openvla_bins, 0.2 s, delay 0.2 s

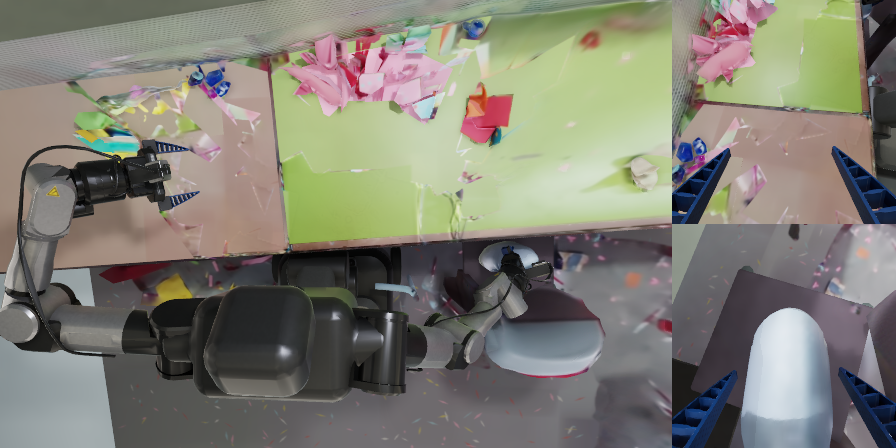R 629 133 1310, 53 -26 81, 39 92 4, 100. L -357 -127 916, 71 -22 67, 21 97 10, 100. Camera 1168, -12 9 -99

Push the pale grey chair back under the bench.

128 128 124 128 128 128 254 128 128 128 128 128 128 255
